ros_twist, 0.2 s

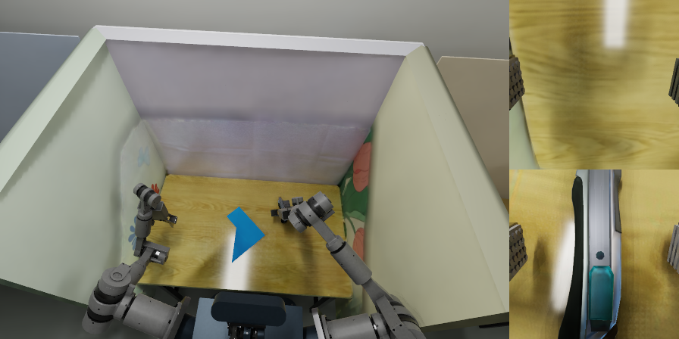R 552 -122 23, 51 14 -85, 25 -97 0, 81. L 380 435 126, 1 1 -100, 0 -100 -1, 81. Camera -82 -10 1306, 56 4 -83, 8 -100 1

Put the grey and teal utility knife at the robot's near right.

right_twist: {linear: {x: -0.021, y: 0.001, z: -0.017}, angular: {x: 0.01, y: -0.02, z: -0.02}}
right_gripper: {position: 0.081}
left_twist: {linear: {x: 0.000, y: 0.000, z: 0.000}, angular: {x: 0.00, y: 0.00, z: 0.00}}
left_gripper: {position: 0.081}
